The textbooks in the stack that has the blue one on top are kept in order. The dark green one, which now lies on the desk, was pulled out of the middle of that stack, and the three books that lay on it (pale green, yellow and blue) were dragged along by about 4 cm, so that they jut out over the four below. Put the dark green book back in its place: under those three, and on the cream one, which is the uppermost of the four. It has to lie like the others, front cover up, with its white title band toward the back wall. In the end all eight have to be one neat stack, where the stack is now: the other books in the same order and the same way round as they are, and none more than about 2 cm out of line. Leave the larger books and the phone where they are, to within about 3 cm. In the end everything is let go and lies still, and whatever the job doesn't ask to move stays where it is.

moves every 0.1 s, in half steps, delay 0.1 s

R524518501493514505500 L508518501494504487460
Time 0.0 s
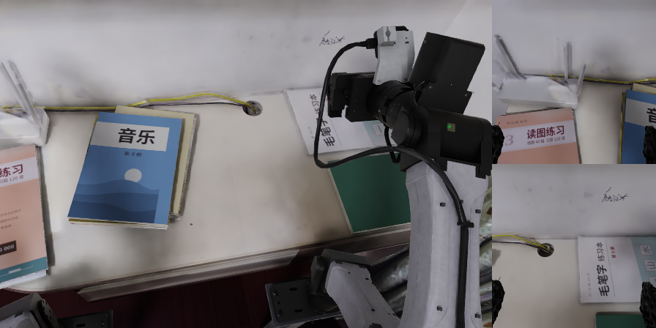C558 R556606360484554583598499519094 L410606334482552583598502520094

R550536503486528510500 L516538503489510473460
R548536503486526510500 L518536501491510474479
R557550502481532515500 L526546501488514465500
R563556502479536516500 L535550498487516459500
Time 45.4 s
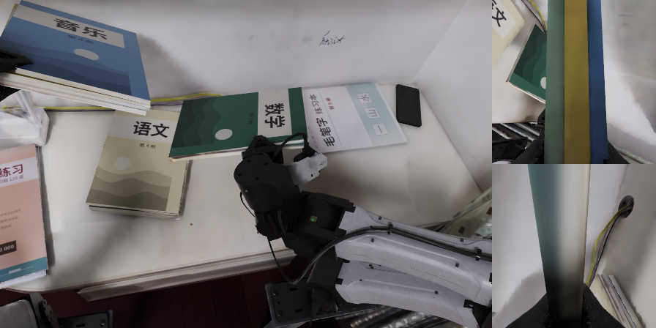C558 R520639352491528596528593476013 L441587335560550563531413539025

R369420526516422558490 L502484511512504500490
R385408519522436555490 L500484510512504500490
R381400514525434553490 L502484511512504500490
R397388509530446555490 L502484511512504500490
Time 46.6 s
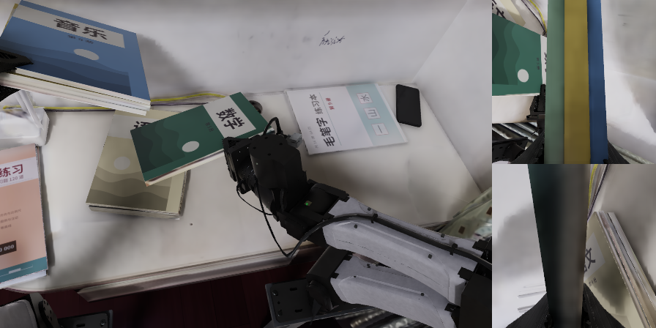C558 R504648356451538579526592471013 L441587335560550563531413539025

R411384520532448545490 L500484510512504500490
R419364509541458544490 L500484510512504500490
R430344505546468545490 L502484511513504498490
R439346509545476543490 L502484511512504500490
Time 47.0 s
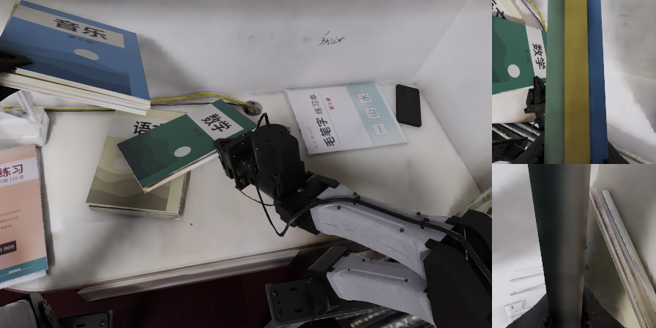C558 R500652357441541569527591469013 L441587335560550563531413539025

R447352512543480543490 L500484510512504500490
R450356515543482541490 L500484510512504500490
R437368521539468540490 L502484511512504500490
R428388525536458537490 L502484511513504498490
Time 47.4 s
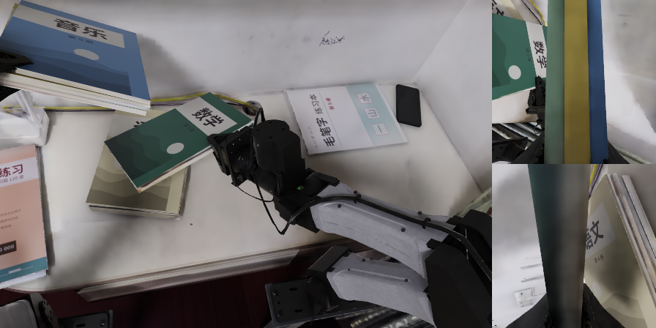C558 R497647357435536567524593474013 L441587335560550563531413539025

R423414528529448532490 L502484511513504498490
R428434525525442527490 L502484511513504498490
R431440520526438525490 L502484511513504498490
R441438520527434528490 L502484511513504498490
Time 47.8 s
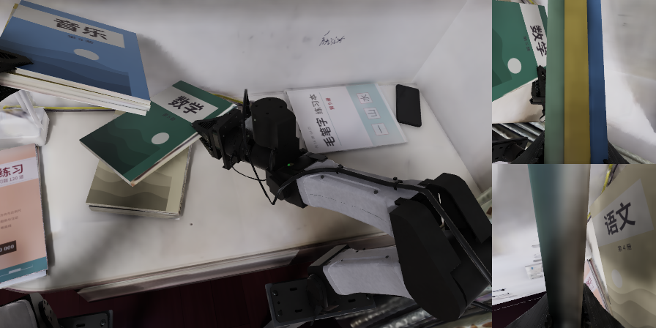C558 R488645362421532552522595477013 L441587335560550563531413539025

R451440521528432526490 L502484511513504498490
R461448521526432525490 L502484511513504498490
R468458518525430521490 L502484511513504498490
R473472513521428518490 L502482511513504498490
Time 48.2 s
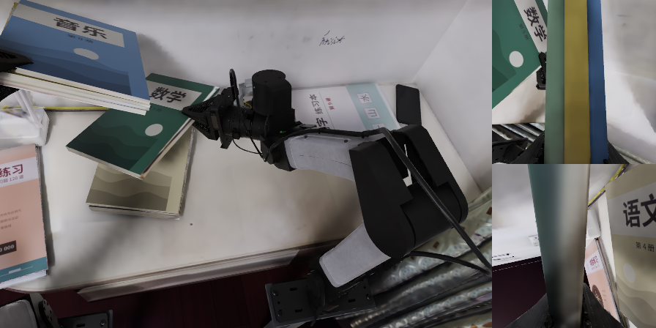C558 R483643369408525530521596482013 L441588336560549563531413539025

R478486508517428515490 L502482509511504498490
R485518495510438512490 L502482509511504498490
R491546484502446509490 L502482509511504498490
R497576471495462505490 L502482509511504498490
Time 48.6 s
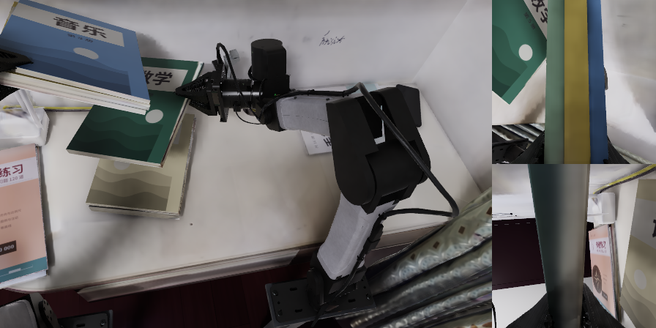C558 R479640376402518507518598497013 L441588336560549563531413538025

R502590468493472505490 L502482509511504498490
R506566469495482505490 L502482509511504498490
R506562471499484508490 L502482509511504498490
R508558471500486508490 L502482509511504498490
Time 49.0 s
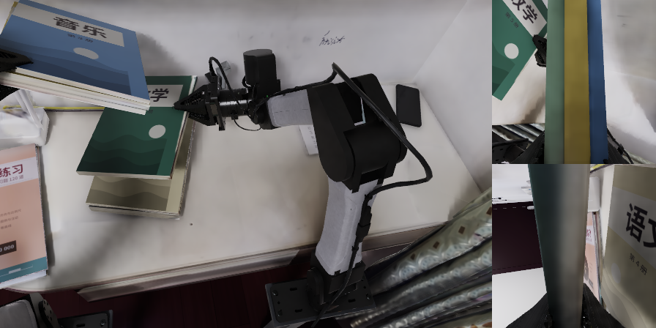C558 R478651376402520498520598496013 L441588336560549563531413538025

R508562471500486508490 L502484509511504498490
R508554469497488507490 L505484507511504498490
R508548467497488507490 L505482507511504498490
R508540467499488508490 L505484507511504498490
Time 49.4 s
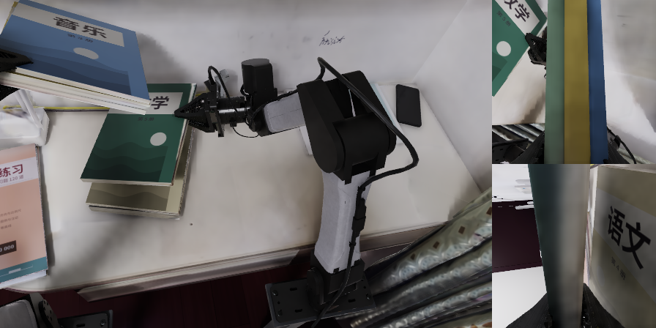C558 R478658376402520498520598497013 L441588336560549563531413538025

R508540469499488508490 L502482509511504498490
R508542467497488507490 L502482509511504498490
R509542465495488507490 L502482509511504498490
R511540463495488507490 L505482507511504498490
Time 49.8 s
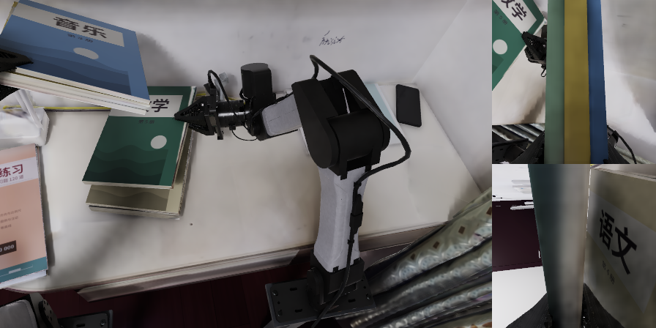C558 R478661377402519498519598499013 L441588336560549563531413538025

R511538463495488507490 L505482507511504498490
R511536463495488507490 L503484507511504498490
R509530463493488507490 L502482509511504498490
R511526463493488507490 L503484507511504498490
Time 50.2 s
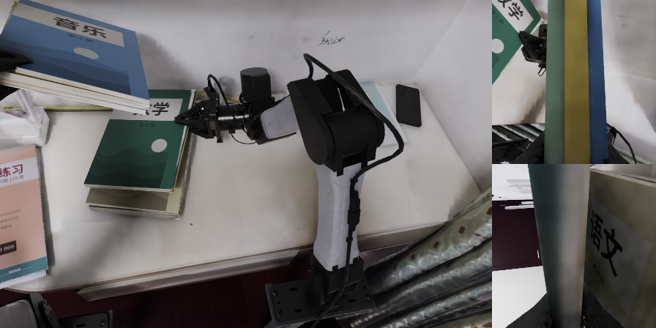C558 R478664377402519498519598499013 L441588336560549563531413538025

R511522463493488507490 L505484507511504498490
R511522463493488507490 L505484507511504498490
R511522463491488506490 L505484507511504498490
R511522463491490504490 L502484509511504498490
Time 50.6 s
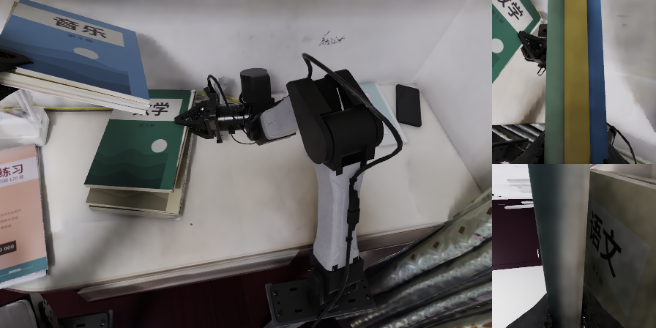C558 R478664377402518498518598500013 L441588336560549563531413538025

R508520467491490504490 L502484509511504498490
R506516471493490503490 L505484507511504498490
R503514474493490503490 L505484507511504498490
R499510482496494501490 L505484507511504498490
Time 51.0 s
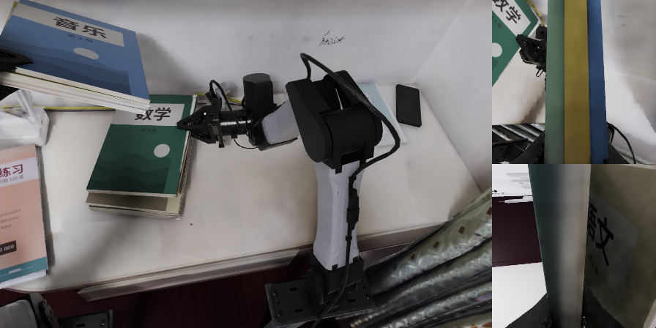C558 R479665374401516495516599498013 L440588336560549563531413538025

R498506491 L502484509511504498490
R498504498 L502484509512504500490
R500504502 L502484509512504500490
R500504502 L502482509512506500490
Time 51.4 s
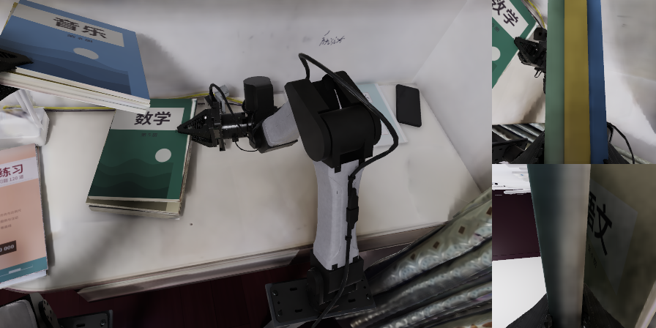C558 R479666372401515492515599499013 L440588336560549563531413539025

R500504502 L502484509512504500490
R500504502 L502484509512504500490
R500504502 L505484507512506500490
R500504502 L502484509512504500490
R502504502 L502484509512504500490
R500504502 L502484509512504500490
R500504502 L502484509513504498490
R494498497 L502484509512504500490
R489492494 L502484509512504500490
R485494491 L502484509512504500490
R484498489 L502484509513504498490
R482500488 L502484509512504500490
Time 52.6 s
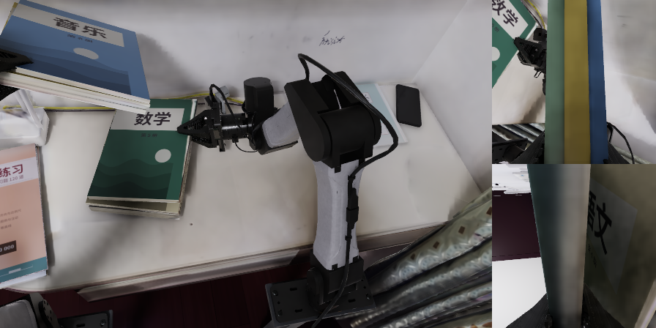C558 R479666372401514493515599499013 L440588336560549563531413539025

R483500491 L502484509512504500490
R485498491 L502484509512504500490
R487500493 L502482509513504498490
R487500493 L502484509512504500490
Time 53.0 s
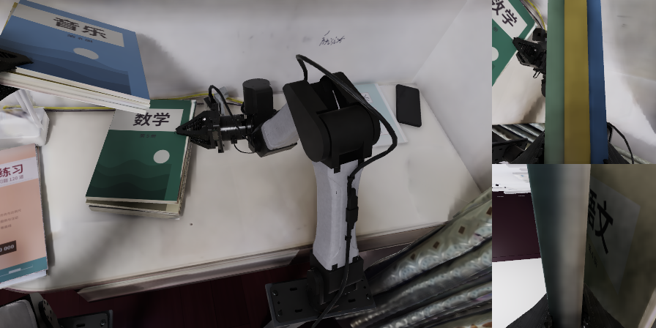C558 R479666371401514493514599499013 L440588336560549563531413539025

R487500493 L502484509512504500490
R489500494 L502484509512504500490
R493500497 L502484509512504500490
L502484509512504500490
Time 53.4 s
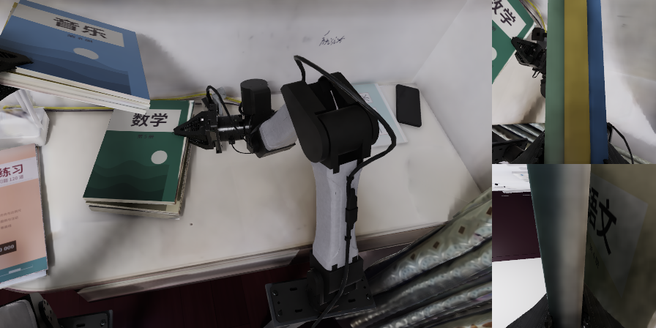C558 R477666371401514493515599499013 L440588336560549563531413539025

L502484509512504500490
L502484509513504498490
L502484509511504498490
L502484509511504498490
L503484507511504498490
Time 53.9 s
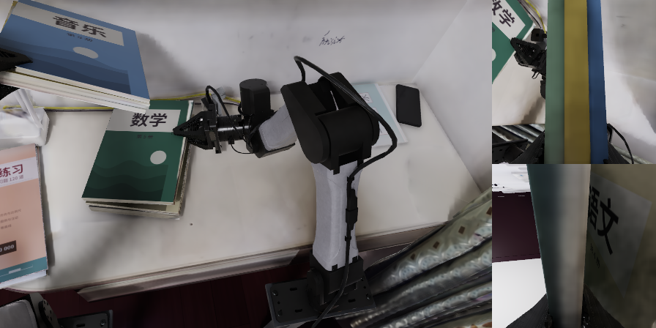C558 R477666371401515493515599498013 L440587336559549564531413538025

L503484507511504498490
L503484507511504498490
R500500502500498488540 L505484507511506498490
R498500502502498476540 L505484507511506498490
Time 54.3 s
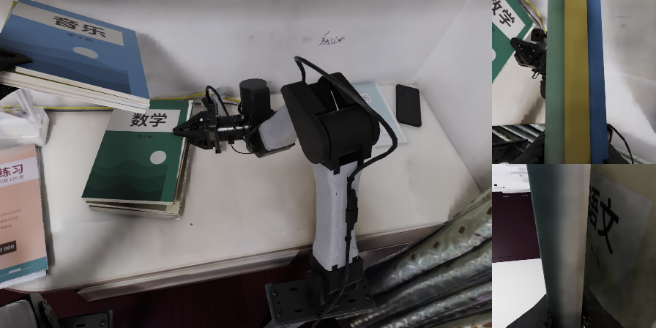C558 R477667370402517493517598495022 L440587336559549564531413538025

R499498506508498469531 L505484507511506498490
R504496513515498464500 L505484507511506498490
R507496516517496465500 L505484507511506498490
R509496518519496463500 L505484507511506498490
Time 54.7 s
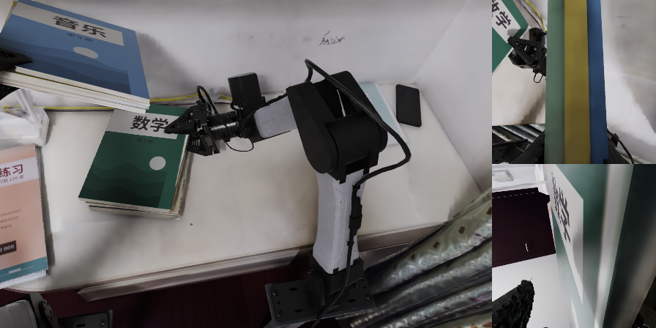C558 R475667368406531490532594493053 L440587336559549564531413538025

R511494518519496463500 L505484507511506498490
R513494519519498463500 L505484507511506498490
R515492519519498463500 L505484507509504498490
R516492521519496463500 L505484507509504498490
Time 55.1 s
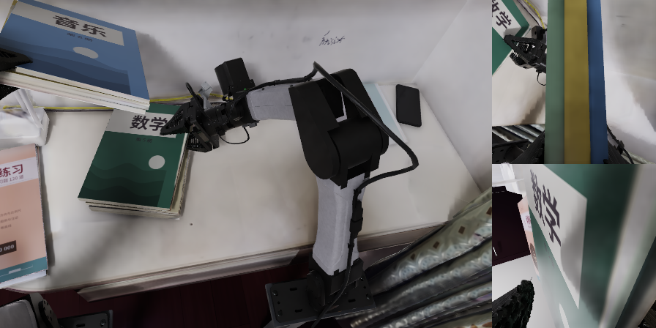C558 R474668368414550489551586496053 L440587336559549564532413538025

R520490522517496475500 L505484507509504498490
R526488523517498487500 L503484507509504498490
R538486525517498497500 L503484507509504498490
R548484527516500501500 L505484507509504498490
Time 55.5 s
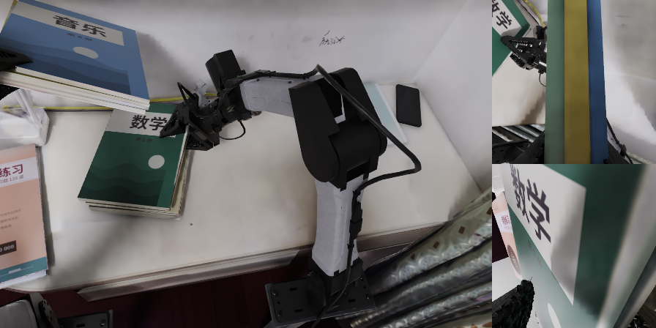C558 R475669367422561488562578499053 L440587336559549564532413538025

R556484525516500503500 L510514510513508494490
R564484526515500505500 L516542513518514491490
R552484526515500507500 L516544511518512491490
R563476524515498507500 L523552506518516489490
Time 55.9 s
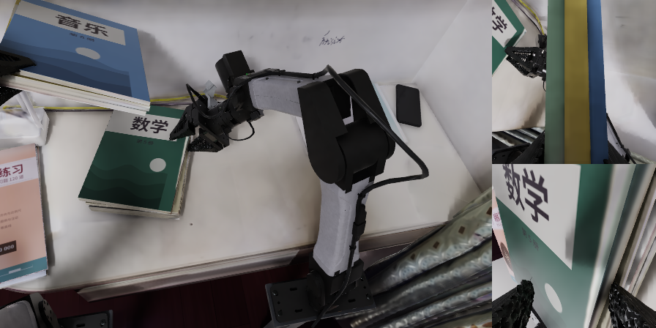C558 R481669366424564488564576498053 L440592338560547564532412535025

R578468521515496509500 L528550503523518488490
R582464519515498509500 L533540500527520489490
R587464514514496511500 L539544499529522487490
R584466506512494510500 L541546500531524486490
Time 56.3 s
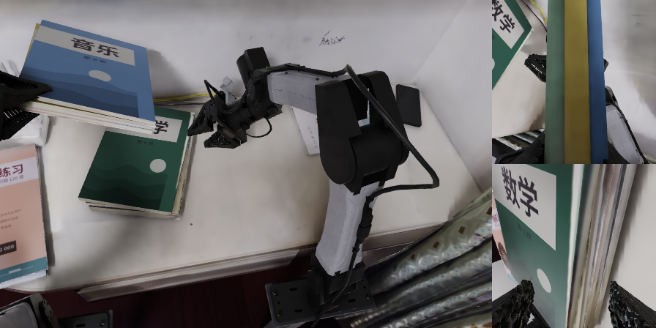C558 R491666368424565491565576499053 L441604339563544563530410532025

R581470503510494510500 L541546500533524486490
R583472503510494510500 L539548499532524484490
R583470503512494512500 L538550501532524484490
R582466505512494512500 L536550501532524482490
